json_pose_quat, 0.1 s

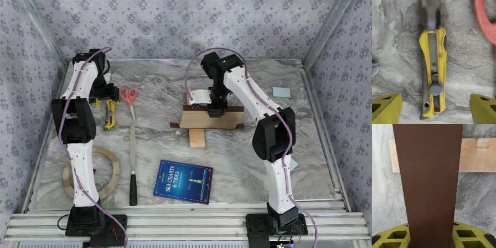R 377 -98 144, -2 11 -99, 100 5 -2, 22. L 469 324 69, 1 0 -100, 12 -99 0, 60. Camera -144 3 971, 49 0 -87, 0 -100 0
{"right": {"position": [0.377, -0.098, 0.144], "rotation": [0.044, -0.690, -0.722, -0.031], "gripper": 0.022}, "left": {"position": [0.469, 0.324, 0.069], "rotation": [0.002, 0.998, 0.061, 0.003], "gripper": 0.060}}

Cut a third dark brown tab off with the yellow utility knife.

{"right": {"position": [0.381, -0.097, 0.144], "rotation": [0.041, -0.687, -0.724, -0.041], "gripper": 0.000}, "left": {"position": [0.468, 0.325, 0.049], "rotation": [0.002, 0.998, 0.061, -0.001], "gripper": 0.061}}
